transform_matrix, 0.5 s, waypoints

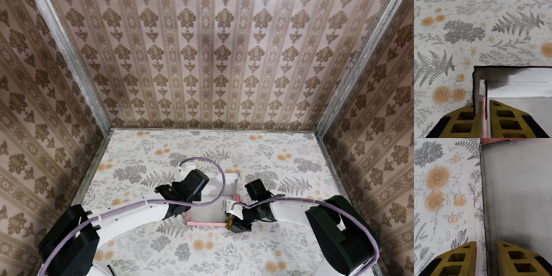R 236 -65 25, -5 70 -71, 99 -5 -12, 17. L 340 88 129, 72 1 -69, 1 -100 -1, 2. Camera -81 7 856, 67 2 -74, 3 -100 0
right matrix: 0.118 0.992 -0.049 0.236 0.713 -0.050 0.699 -0.065 0.691 -0.117 -0.713 0.025; gripper: 0.017
left matrix: 0.694 0.007 0.720 0.340 0.000 -1.000 0.009 0.088 0.720 -0.006 -0.694 0.129; gripper: 0.002

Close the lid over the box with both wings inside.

right matrix: 0.141 0.990 -0.026 0.236 0.708 -0.082 0.701 -0.067 0.692 -0.117 -0.712 0.042; gripper: 0.018
left matrix: 0.694 0.008 0.720 0.339 0.001 -1.000 0.009 0.088 0.720 -0.005 -0.694 0.129; gripper: 0.000
